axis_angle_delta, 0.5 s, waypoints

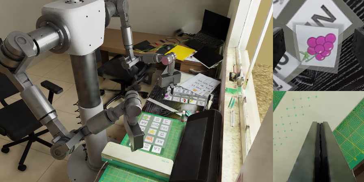R 414 -254 139, 1 0 -100, 65 -76 0, 0. L 416 420 32, -1 0 -100, -68 -74 0, 61. Base. Camera 690 -888 957, -31 76 -56, 93 38 0

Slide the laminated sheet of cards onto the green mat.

right position: 0.0 0.0 0.0; rotation: -0.49 -0.87 -0.10 0.1
left position: -0.7 0.6 -1.5; rotation: 0.92 0.10 0.38 0.2; gripper: 6.0
base: 0.0 0.0 0.0
